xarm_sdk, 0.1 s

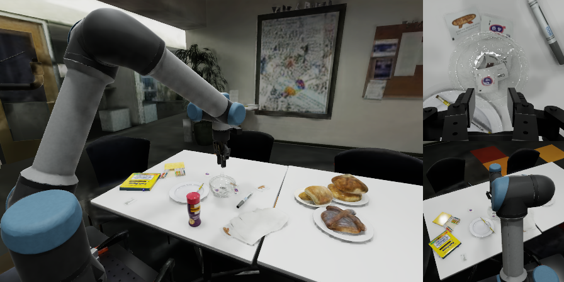R 643 4 160, 0 0 -100, -54 -84 0, 33. Camera -94 -457 527, 78 55 -29, 56 -83 -3
arm.set_servo_cartesian([643.3, 4.5, 160.0, 179.8, 0.2, -32.8])
arm.set_gripper_position(326)

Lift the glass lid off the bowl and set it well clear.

arm.set_servo_cartesian([648.7, 7.0, 132.2, 179.8, 0.1, -32.8])
